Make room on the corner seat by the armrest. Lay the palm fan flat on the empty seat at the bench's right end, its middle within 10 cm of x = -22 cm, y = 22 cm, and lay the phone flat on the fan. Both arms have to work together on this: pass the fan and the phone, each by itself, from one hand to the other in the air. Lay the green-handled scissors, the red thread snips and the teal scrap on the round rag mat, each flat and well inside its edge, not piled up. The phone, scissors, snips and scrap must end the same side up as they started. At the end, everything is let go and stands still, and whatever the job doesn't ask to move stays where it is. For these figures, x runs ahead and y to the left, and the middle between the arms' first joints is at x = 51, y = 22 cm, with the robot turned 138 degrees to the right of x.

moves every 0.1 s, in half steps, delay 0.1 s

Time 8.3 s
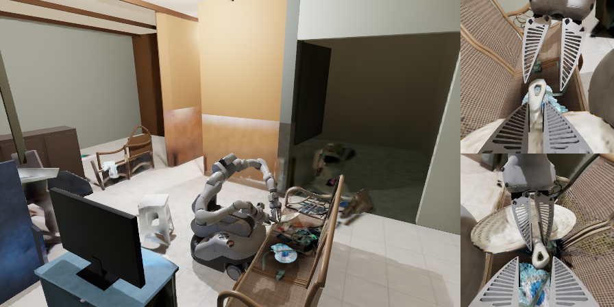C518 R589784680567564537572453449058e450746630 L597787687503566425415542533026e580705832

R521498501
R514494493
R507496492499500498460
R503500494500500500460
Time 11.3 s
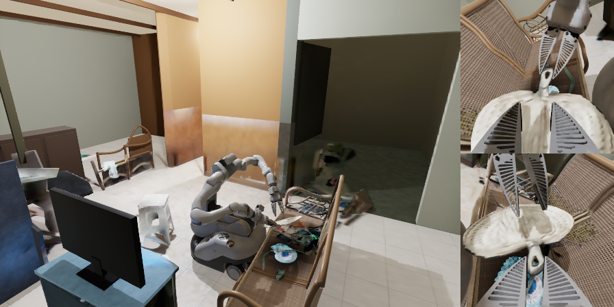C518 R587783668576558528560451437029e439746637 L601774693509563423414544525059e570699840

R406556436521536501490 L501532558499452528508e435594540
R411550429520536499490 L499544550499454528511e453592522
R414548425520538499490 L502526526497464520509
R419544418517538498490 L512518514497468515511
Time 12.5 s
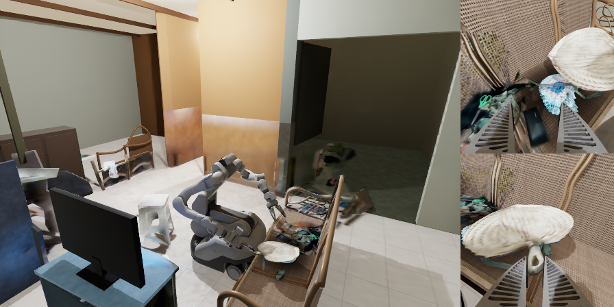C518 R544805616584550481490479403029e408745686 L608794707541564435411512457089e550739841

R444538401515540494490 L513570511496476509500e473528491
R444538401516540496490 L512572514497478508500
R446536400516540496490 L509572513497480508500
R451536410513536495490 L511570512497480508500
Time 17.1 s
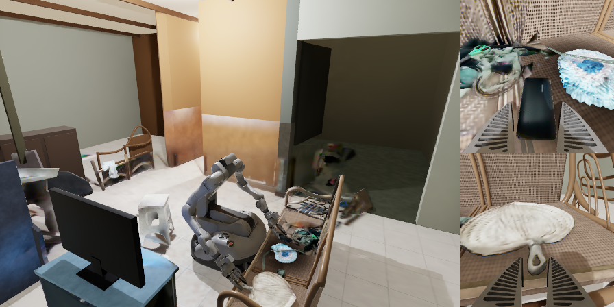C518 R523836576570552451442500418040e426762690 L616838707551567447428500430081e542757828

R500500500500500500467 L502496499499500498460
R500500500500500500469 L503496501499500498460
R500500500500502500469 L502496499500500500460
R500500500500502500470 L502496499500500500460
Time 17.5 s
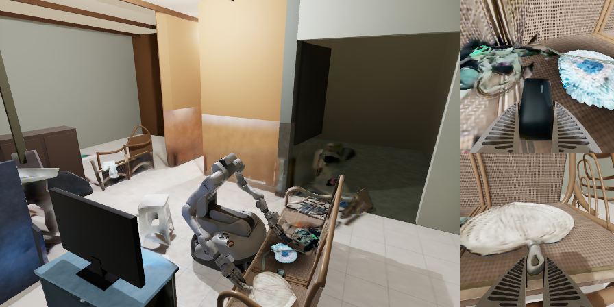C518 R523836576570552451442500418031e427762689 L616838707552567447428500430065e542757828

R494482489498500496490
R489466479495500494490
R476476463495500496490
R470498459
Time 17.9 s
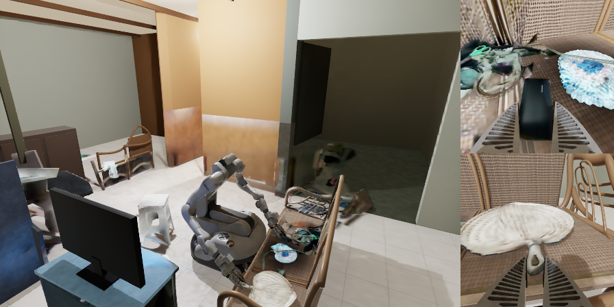C518 R522833573571550450443500418031e426762689 L616838707552567447428500430065e542757828

R479512468502502504490
R493516481505502504490
R496512488504502503519
R498504492501502502519
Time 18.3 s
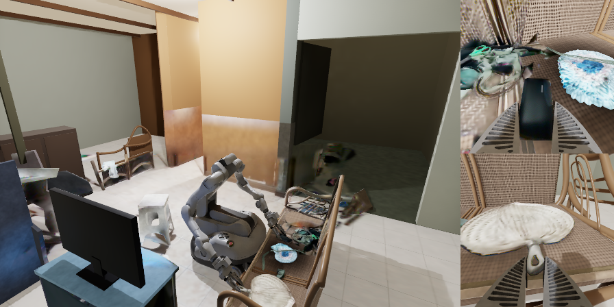C518 R519836569570552451443500418031e427762685 L616838707551567447428500430065e542757828

R498498496500500500518
R498498496500500500505
R498498496
R498498496
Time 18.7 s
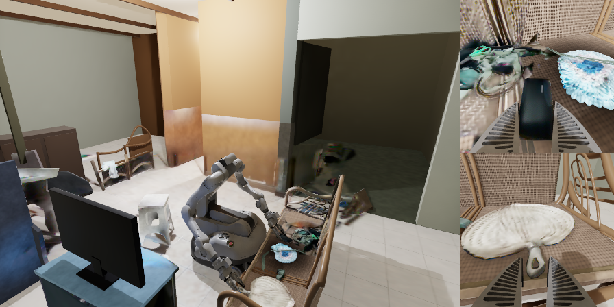C518 R519836568570553451443500418047e426762685 L616838707552567447428500430065e542757828

R498498496
R498498496
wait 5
R496474505 L502474495
R494446510 L504446491500502500490
R509438534496490502507 L502426481502514495490
R521444554495480503507 L495422478503526494490
R541444575490470503513 L491432473506538490490
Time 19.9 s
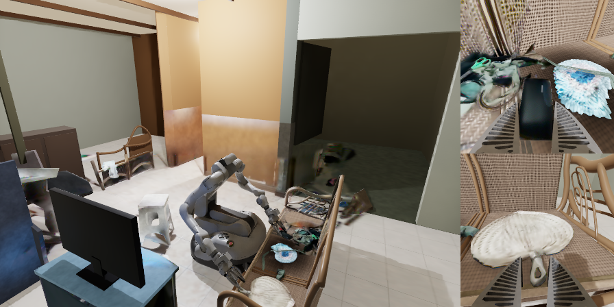C518 R520825571571551453446499416050e422759686 L616826704549566444424501435065e545754829

R557444588488464504511 L489444474506546486490
R566444597488460504515 L488454477507550483490
R567444598487458505511 L488458477507550483490
R568446600487458505514 L486460478506550481490
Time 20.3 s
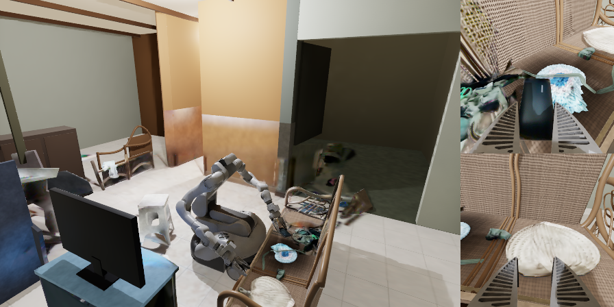C518 R531813587580550467467490406066e415753684 L612816698533565432407509463065e558742834

R568448602487458505510 L486460478503548480490
R569454604487456505513 L483466480501548479490e533450503
R571458607487454505509 L482466478500548478490
R572464609487452505510 L476470479501548479490
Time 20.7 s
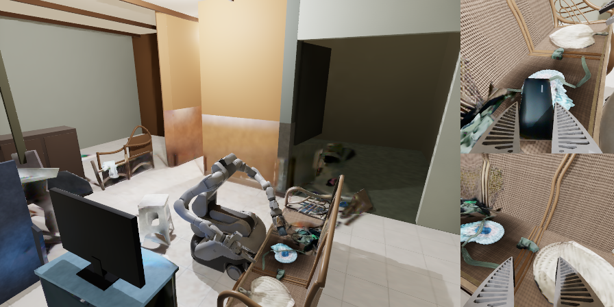C518 R545802606585550486496480402081e412748677 L606808693516563424403523498065e567730835

R572468609484450504507 L476468479498548479490
R574472608484448504507 L478468480496546479490
R575476610484448504505 L476472479496544479490
R575482610481446503505 L484478481496534484490
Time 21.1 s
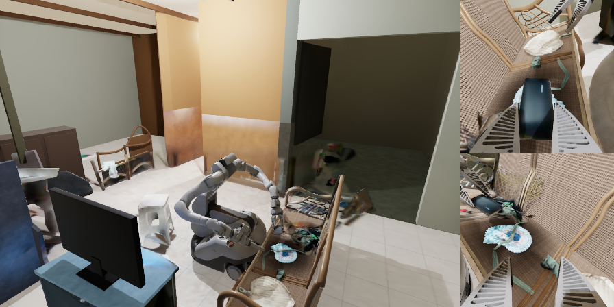C518 R559797627584553510529471409089e415746663 L600803689498561421412536530065e572725833

R574486608481444503500 L488482486496524488490
R573494602479444504500 L495492494499512494490
R573496597479444502500 Le496510497
R570492588479448502500 Le494510501
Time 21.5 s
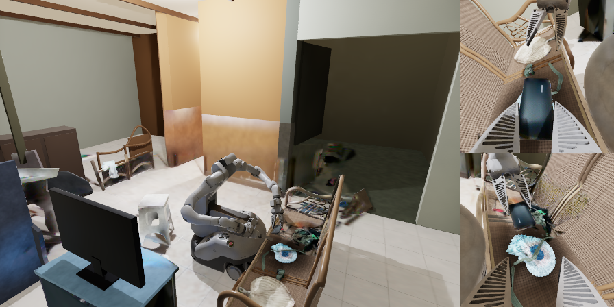C518 R573797651573558535562464430092e427745645 L598800686491560421420542542065e574725831

R569486572479454499500 L498506501
R558482547483466498500 L499508503
R549478524487476496500 L502506504
R528484510494488497500 L501506502
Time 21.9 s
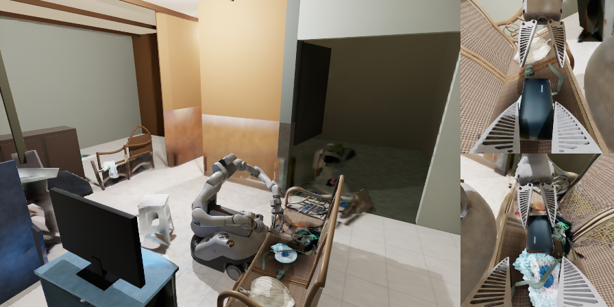C518 R583798666560564548580459455092e445744631 L597800686490560421420542542065e574726831

R513488500 L501504502
hold
R497502504
R497502504
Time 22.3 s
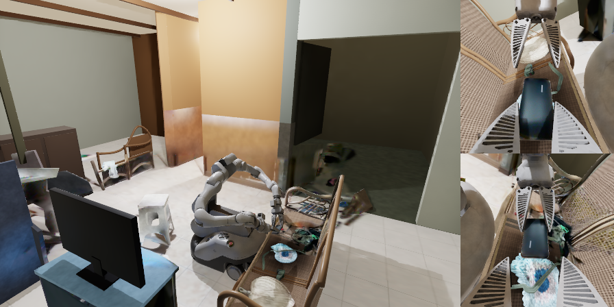C518 R585796667559564549580457458092e449745630 L598800686491561421420542542065e574726831

R496502502
R510506520
R523512535
R531508543500500500496
R534502539
R530502532
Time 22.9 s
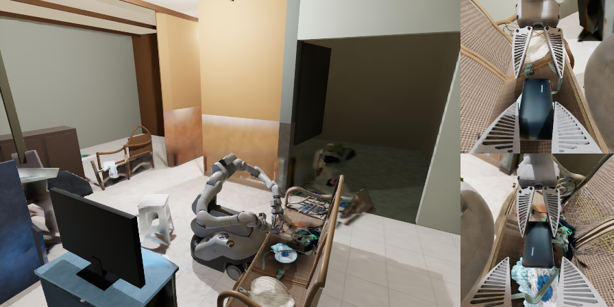C518 R589799673558565549581458459090e453748631 L598800686491561421420542542065e574726831

R524502526
R521502523
R520504521
R514502513
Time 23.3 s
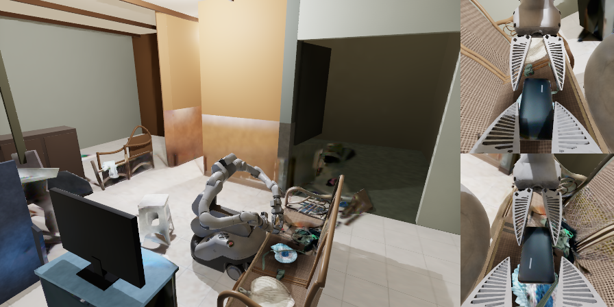C518 R593800678558565549581458459089e457752633 L598800686491561421420542542065e574726831

R506498503
R502500499500502500460
R502502499500502500460
R500500500500500500460
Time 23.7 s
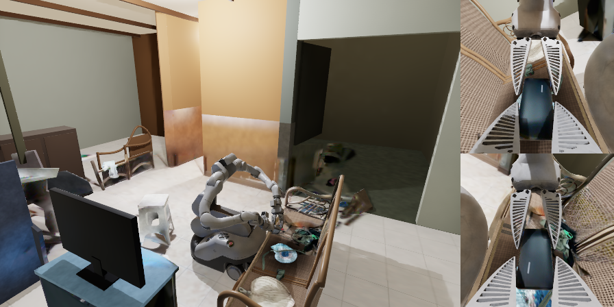C518 R594800679559564549581458459067e458753634 L598800686491561421420542542065e574726831

R500500500500500500460
R501500502500500500460
R500500500500500500460
hold
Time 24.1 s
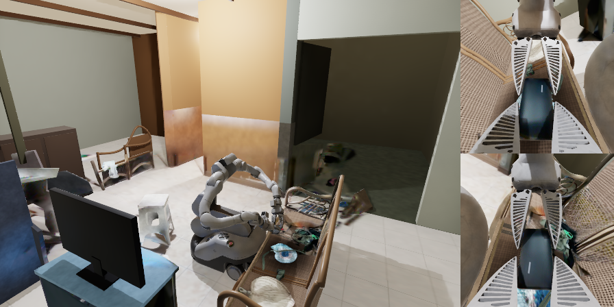C518 R594800679559564549581458459065e458753634 L598800686491561421420542542065e574726831

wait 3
L500500500500500500524
L500500500500500500524
L500500500500500500522
L500500500500500500505
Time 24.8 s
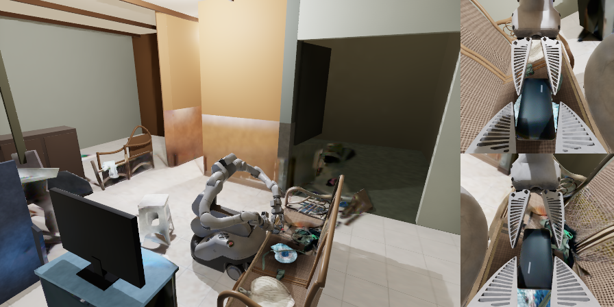C518 R594800679559564549581458459065e458753634 L598800686491561421420542542084e574726831

hold
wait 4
L502484521
L507468544
R492500475503510501490 L532476558500490504495
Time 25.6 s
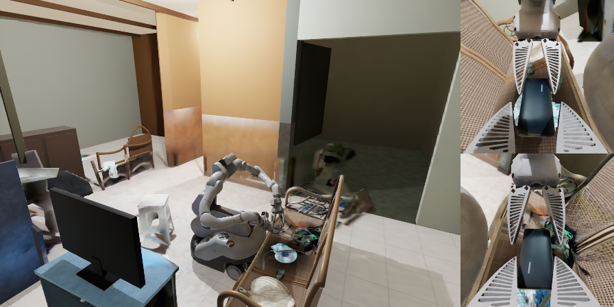C518 R594800679559564549581458459065e457753634 L598798689491561421419542542087e573724833

R481500451505520502490 L555492562500482509495
R465508424511532503490 L575516554502476512490e479504515
R453514409513540504490 L588528544503472514493e482536505
R443522403514544509490 L587540538503470519489
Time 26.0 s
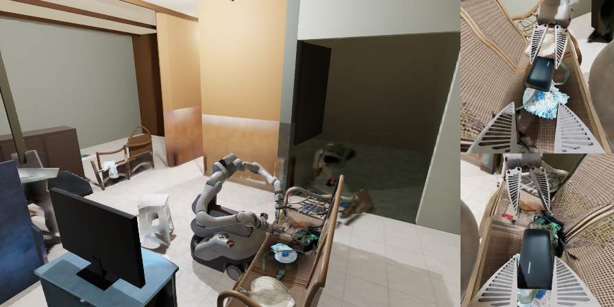C518 R592797666568561541571459443065e449750635 L611796699498560420412537530076e570718837

R441526411514542511490 L590534535501470520493
R443524408515544508490 L596526534499470516491
R447524406516544505490 L598526533501470515495
R449524405516544505490 L596528534501470515493
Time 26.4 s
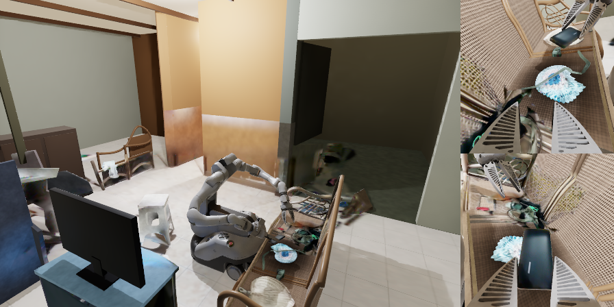C518 R584798644576560523551467421065e435749641 L629803707507561421404525511062e569724836

R451520401516544505490 L597526531499470516500e509534478
R453518400514546506490 L595530532499470516495e510536472
R457520399513546504490 L596530529500472513500
R458520398515544503490 L597530531500472513500
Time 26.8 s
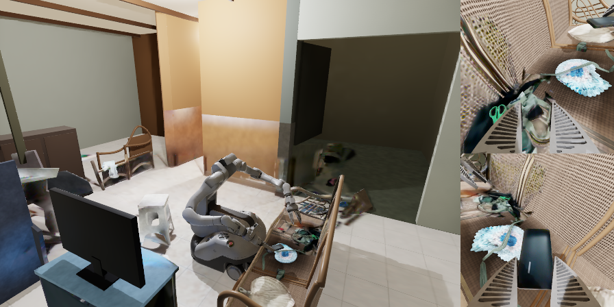C518 R575801622579561504524476406065e429752650 L648810714516563424401514491054e572730831

R461520394515544503490 L597530531500472513500
R463522389513546504490 L596530529500472513500
R465520390513546503490 L595530527500474513500
R467522389514548502490 L576522521501480511500
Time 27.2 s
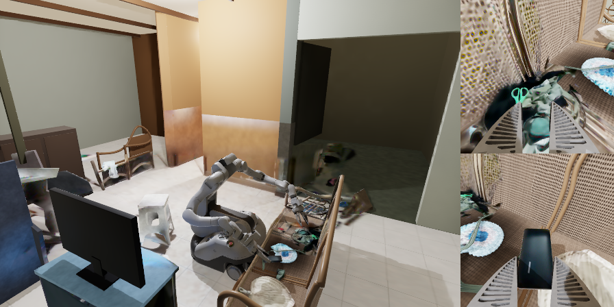C518 R567805601576564486494486401065e432757656 L667817721524566428404504472053e576733824

R468524390514548502490 L559512514499484507500
R471522391513546503490 L532504506499492503500
R470522389513546503490 L512500501
R474522398512540501490 L504498500
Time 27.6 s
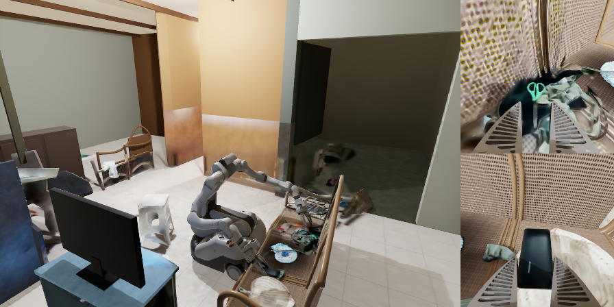C518 R560811579566568468462493408065e443764658 L676820724527567431407500464053e581733818

R478522410511536499490
R483528432509528500490
R487536448506520499490
R488542463504510500490e504498491
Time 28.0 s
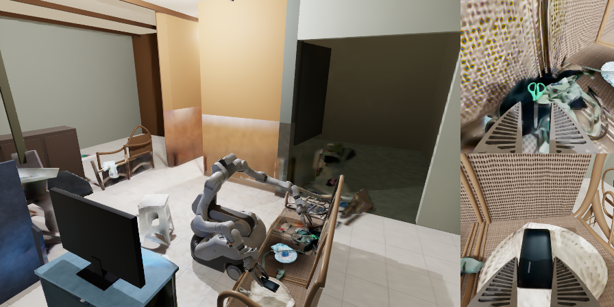C518 R555817562558570458442499418065e455768657 L676820724527567431407500464053e581733818

R491546473e491494491
R493528486
R495512498
R499504503
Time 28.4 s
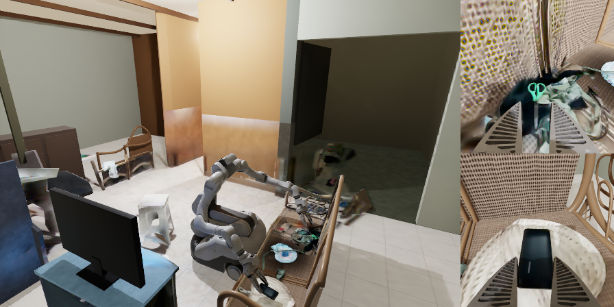C518 R554823557557571457440500420065e455767656 L677820724527567431407500464053e581733818

R499504503
R499504503
R499504503
R499504503
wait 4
R500516500 L505522488500500500485
R500534500 L512542476500502500485
R498534501 L512542471498502501487
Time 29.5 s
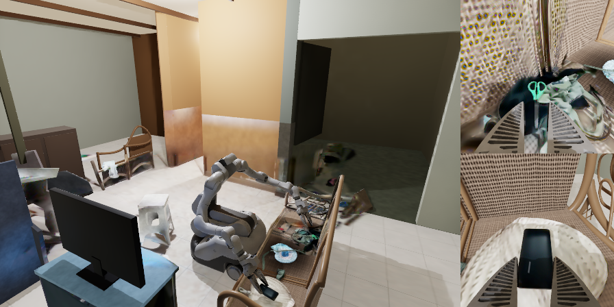C518 R554825558556571458440500420065e455767657 L677824723527567431407500464040e582734815

R498526501 L515532472497500499494
R500520500 L510528481498500501495
R500520500 L506526486
R500510500500502500520 L506522490
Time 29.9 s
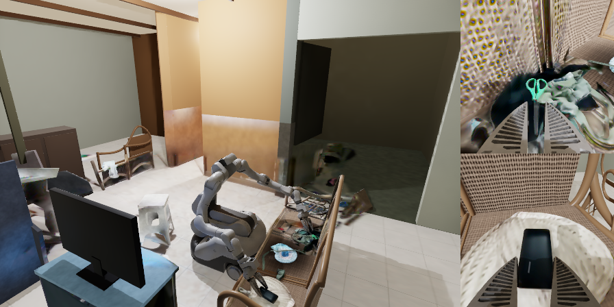C518 R554830558556571458440500420065e455768658 L679832719526567430406499465029e585736807

R500504500500502500520 L503524492
R500500500500500500519 L503514496
R500498500500500500505
L500500500500500500480
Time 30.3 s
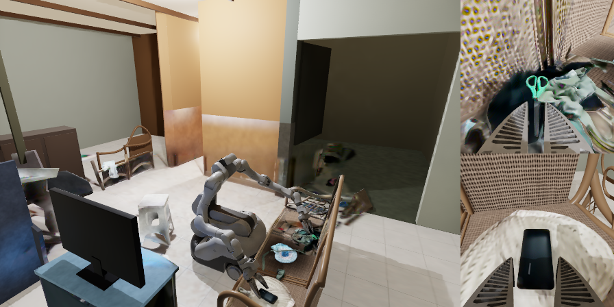C518 R554832558556571458440500420081e455768658 L679835718526567430406499465028e587736803

L498500501502500499480
L499502503502500499493
L500506504
L500504504
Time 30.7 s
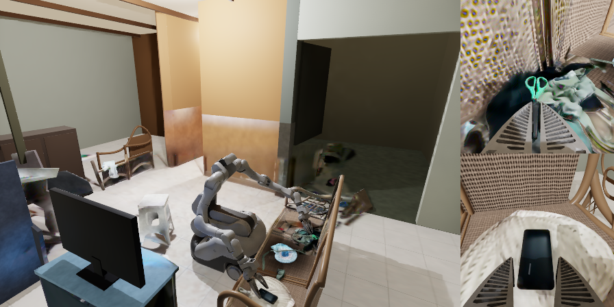C518 R554831558556571457440500420081e455768658 L679835717526567430406500465012e586736803

hold
hold
hold
hold
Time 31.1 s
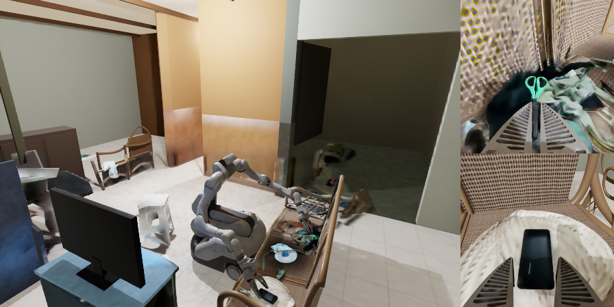C518 R554832558556571457440500420081e455768658 L679835718526567430406500465012e586736804

hold
R496474502 L494472497
R492450506 L486444491
R481436516499496498500 L470432482
R474436527498492496500 L456434476
R464440543495486496508 L433452462500504500500
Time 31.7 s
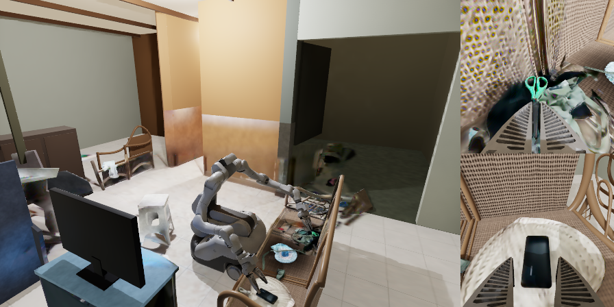C518 R552821560558570458441501420081e451767658 L676824715526567430406500465012e583736811

R455444557495482496508 L419466452
R451446561497482495510 L403486442499506503500
R451446561496482493507 L394496435499506503500
R454448560496482493508 L393500432499506503500
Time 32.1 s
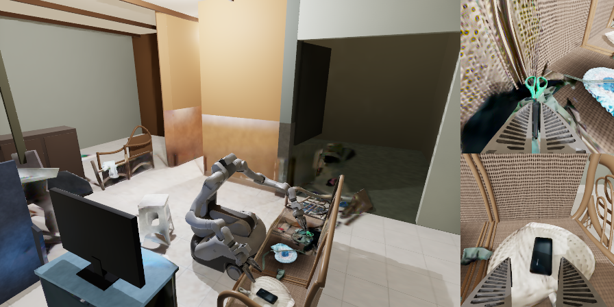C518 R543807569565566462450500413091e437763662 L660818704524567430405501468012e577739818

R456452559497482495506 L391500428498506501500
R465466545498486496506 L391498428e466546491
R475478533499490498500 L390498426499506503500e467548483
R487490518 L390500426499506503500
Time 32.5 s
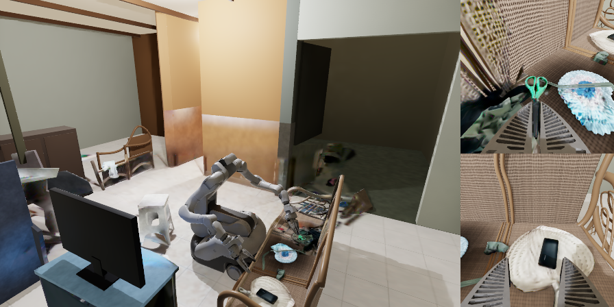C518 R536798579572562468459500409097e424757668 L639818691522567429404501471012e571746818

R497496506 L392496425498506501500
R501498502 L391496428498506501500
L395496428
L402498433498504501500
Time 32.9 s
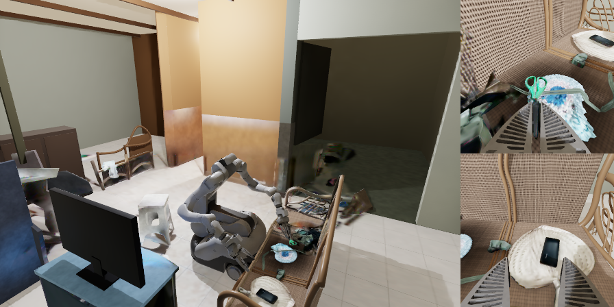C518 R535797580572562469460500408098e422756669 L618818677519567429403501474012e566754812

L411500438496506502500
L432512452
L446524460
L463540472
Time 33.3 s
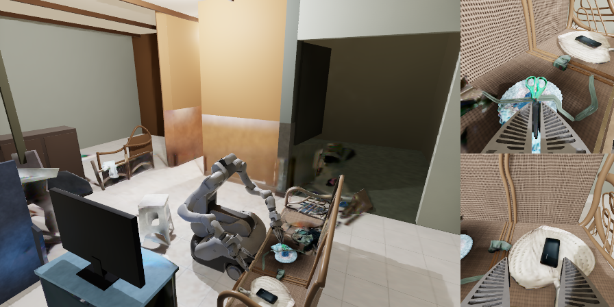C518 R535797580572562469461500408098e422756669 L601821667517567428403500477012e562760806

L477552478
L489546488
L494534492
L499524494
